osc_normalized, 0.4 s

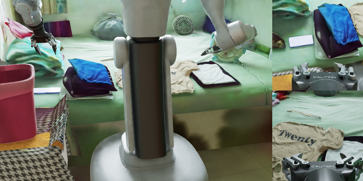R 291 -438 642, 75 32 -58, 38 -93 -3, 101. L 125 440 742, 43 -13 -89, -18 -98 6, 70. Camera -1239 250 1149, 90 -15 -42, -17 -99 0

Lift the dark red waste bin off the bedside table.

[0.000, 0.000, 0.000, 0.000, 0.000, 0.000, -1.00, -0.288, 0.107, 0.183, -0.014, 0.056, 0.088, -0.38]
